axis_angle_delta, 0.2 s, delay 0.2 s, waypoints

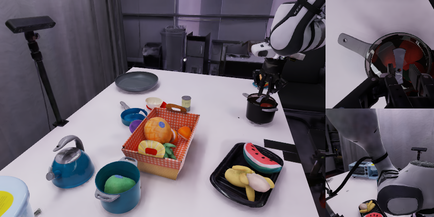R 357 -381 116, 3 -10 -99, -82 56 -8, 29. Camera 503 503 511, 27 -82 -50, -95 -31 0

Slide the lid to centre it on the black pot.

position: 0.2 0.0 -0.1; rotation: -0.62 -0.34 0.70 0.4; gripper: 0.0
